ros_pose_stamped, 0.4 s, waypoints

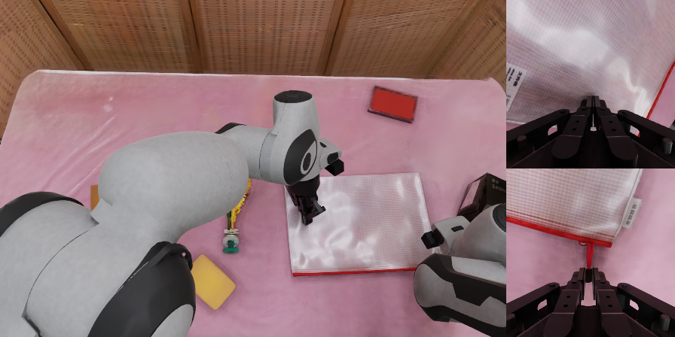R 303 -418 34, -23 -7 -97, 30 -95 0, 9. L 454 -129 26, -46 -19 -87, -70 -52 49, 1. Camera 235 -10 874, 37 1 -93, 5 -100 0
right_pose: {position: {x: 0.3033, y: -0.4180, z: 0.0336}, orientation: {x: 0.981, y: 0.152, z: -0.120, w: 0.018}}
right_gripper: {position: 0.0091}
left_pose: {position: {x: 0.4542, y: -0.1295, z: 0.0256}, orientation: {x: 0.857, y: -0.445, z: -0.167, w: 0.198}}
left_gripper: {position: 0.0014}

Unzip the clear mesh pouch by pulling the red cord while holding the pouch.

right_pose: {position: {x: 0.3018, y: -0.4429, z: 0.0273}, orientation: {x: 0.978, y: 0.161, z: -0.127, w: 0.020}}
right_gripper: {position: 0.0005}
left_pose: {position: {x: 0.4595, y: -0.1259, z: 0.0137}, orientation: {x: 0.861, y: -0.440, z: -0.162, w: 0.197}}
left_gripper: {position: 0.0003}
